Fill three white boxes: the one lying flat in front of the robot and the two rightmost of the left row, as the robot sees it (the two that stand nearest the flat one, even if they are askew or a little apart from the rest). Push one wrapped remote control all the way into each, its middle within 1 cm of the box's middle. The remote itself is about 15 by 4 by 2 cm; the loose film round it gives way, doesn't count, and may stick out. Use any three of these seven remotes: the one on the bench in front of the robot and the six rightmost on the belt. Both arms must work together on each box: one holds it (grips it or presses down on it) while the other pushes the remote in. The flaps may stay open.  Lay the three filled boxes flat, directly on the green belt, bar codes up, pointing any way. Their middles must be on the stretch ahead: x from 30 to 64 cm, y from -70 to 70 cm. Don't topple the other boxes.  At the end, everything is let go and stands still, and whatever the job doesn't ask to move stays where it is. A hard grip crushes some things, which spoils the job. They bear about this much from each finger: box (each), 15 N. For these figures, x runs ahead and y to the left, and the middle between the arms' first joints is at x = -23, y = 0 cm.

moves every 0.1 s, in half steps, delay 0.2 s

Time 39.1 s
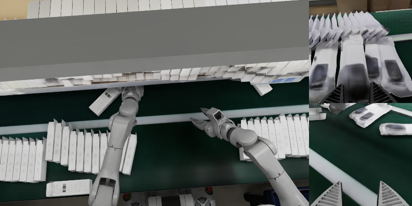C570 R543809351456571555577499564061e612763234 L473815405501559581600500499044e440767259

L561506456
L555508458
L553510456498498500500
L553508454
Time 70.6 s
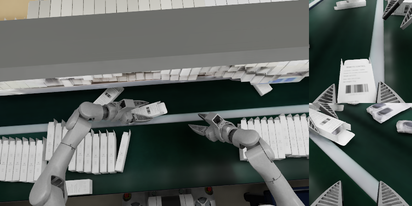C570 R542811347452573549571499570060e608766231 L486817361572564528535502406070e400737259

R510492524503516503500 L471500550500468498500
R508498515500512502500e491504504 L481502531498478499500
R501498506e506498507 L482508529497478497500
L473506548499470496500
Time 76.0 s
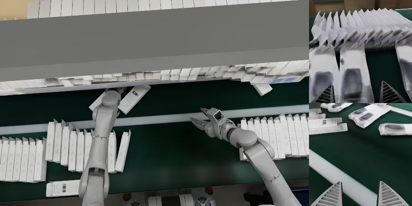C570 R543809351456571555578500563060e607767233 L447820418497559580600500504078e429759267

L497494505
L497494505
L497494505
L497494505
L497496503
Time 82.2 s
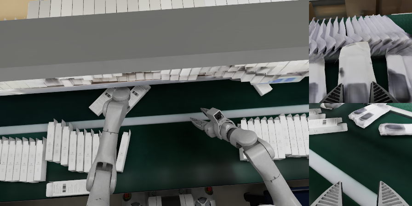C570 R543809351456571555578500563060e607767233 L460815420495559581600501505045e437760272

L554500468
L569502461
L541502475
L539504474
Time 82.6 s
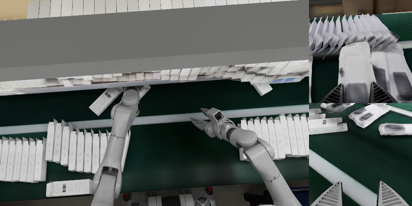C570 R543809351456571555578500563060e607767233 L470815415496559581600501504045e442763268

L547504466
L564506458
L537504474
L537504474
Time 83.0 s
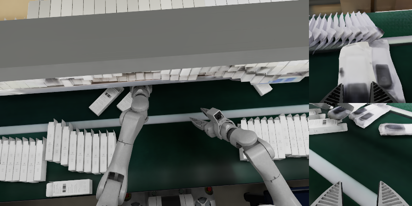C570 R543809351456571555578500563060e607767233 L480816408496559581600501504045e446766264

L547502466502500500500
L562504460
L534502477
L536502477
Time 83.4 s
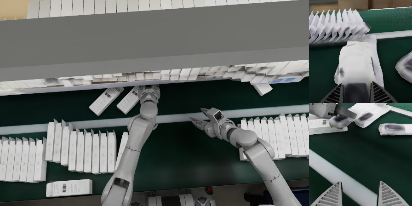C570 R543809351456571555578500563060e607767233 L489817402497559581600501503045e451769260

L546500468
L562504460
L536500477
L530508480500500498500
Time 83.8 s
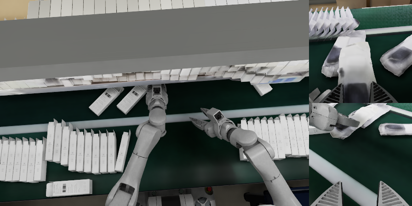C570 R543809351456571555578500563060e607767233 L499819395497559581600501503045e455771256

L532514480
L537518476
L528514481
L521510485
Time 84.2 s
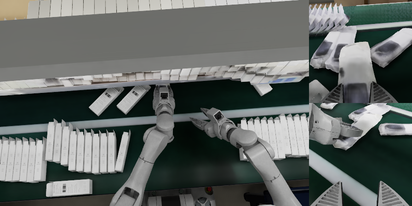C570 R543809351456571555578500563060e607767233 L506822390498559581600500502045e459772253

L511504493
L507506496
L505508497
L505510497
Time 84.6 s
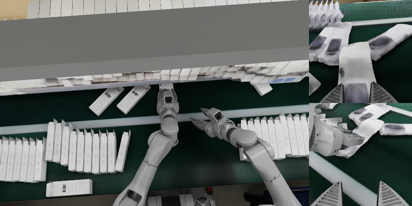C570 R543809351456571555578500563060e607767233 L509824388498559581600500502045e461772252

L504508499
L506506499
L506506499
L504506499
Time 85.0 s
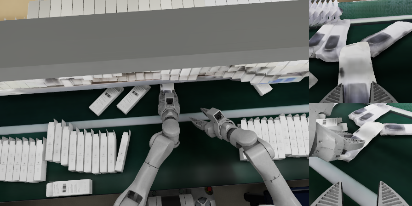C570 R543809351456571555578500563060e607767233 L510826387498559580600500502045e461772251

L502504500
hold
hold
hold
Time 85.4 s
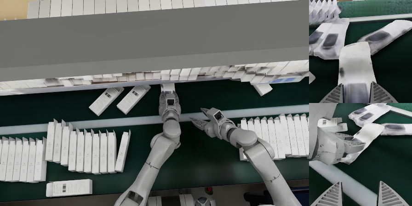C570 R543809351456571555578500563060e607767233 L511827387498559581600500503045e462772251

hold
L500498500502500500535
L500498500502500500535
L498500500500500500521
hold
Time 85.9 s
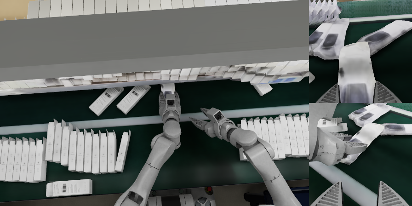C570 R543809351456571555578500563060e607767233 L511827387498559581600500503076e462772251

hold
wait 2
L499476488
L499452478
L486454460498502500500
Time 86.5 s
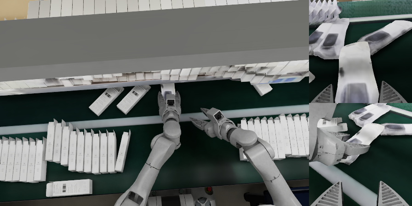C570 R543809351456571555578500563060e607767233 L511825386498558581600500503079e461773249

L474462451498504500500
Re516490506 L467468448
R493500506500502500500e505498511 L464474447497502503500
R493502512500506500500 L460476446497504503500
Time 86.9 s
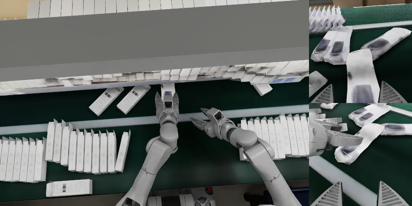C570 R543809351455570555578500563060e606767233 L506815379499558581600501501079e458774243

R485502514500510500500 L458478446497504503500
R480502519500512500500 L460478446497504503500
R471498524500514502500e456520523 L462478446499504502500
R472496528502516501500e454520524 L462478446499504502500
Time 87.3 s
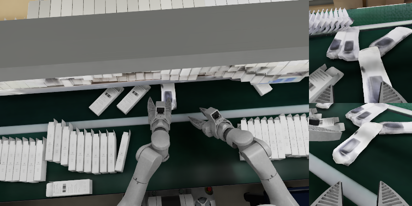C570 R541811353459571557581500558060e602769235 L497808369499559580600503499079e453775235

R471500524500514500500 L462480446497506503500
R468500522499514502500 L459480444497506503500
R469498524500514502500 L460482446
R471500524500516500500 L461490444497504503500
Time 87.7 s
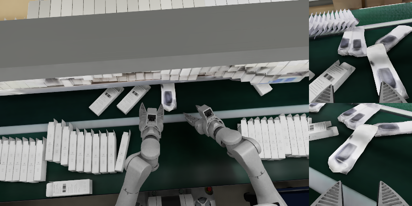C570 R536812357466571561587500549060e592773238 L488803359500560580600505496079e446775226

R466502523500514502500 L460496440497506503500
R471500526500514502500 L461500442497506503500e441478444
R471498526500516502500 L459504440497506503500e436470442
R469500524500516500500 L453506442
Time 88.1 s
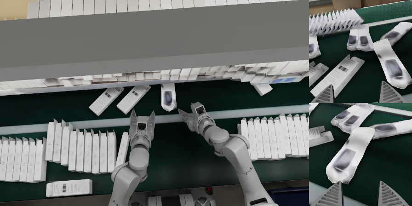C570 R531813362473571565592500539060e581775241 L480800348501561579600507493079e438771216

R468502522500514500500 L461506442499504502500
R471500524500514502500e460500514 L462508439497506503500
R471500524500514502500e465498515 L460508440497506503500e434436432
R471500524500514502500 L462508439496506501500e434428432
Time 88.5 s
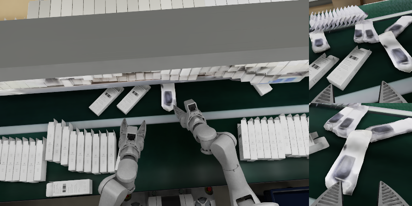C570 R525814366480571567596500528060e569775242 L469800338501561579599510491079e427763203

R467500525500514502500 L460508440497504503500
R469502526502516501500 L462512437497506503500
R471504524502516501500 L460512440497506503500
R472506521500514500500 L465518441
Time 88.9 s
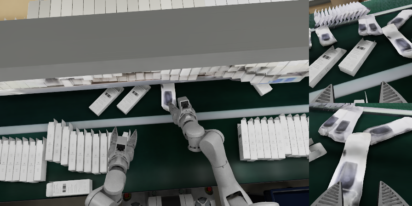C570 R520815370487571569598500518060e560774244 L459800328502562579599512488079e416749190

R476506520500512500500 L470520446
R478504518500510502500 L474522453496502501500
R483504514500510502500 L476520463e485440471
R486502512500508500500e465490500 L481514472498502500500e487450479
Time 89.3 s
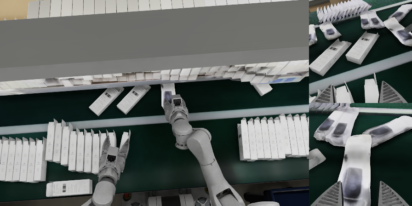C570 R515817374493571570600500510060e552773244 L452802318503563578598513486079e411734179

R490502509e468490497 L490512476
R485504506499504502500 L489512480
R494506501 L490508484498502500500
R497502505 L491506488
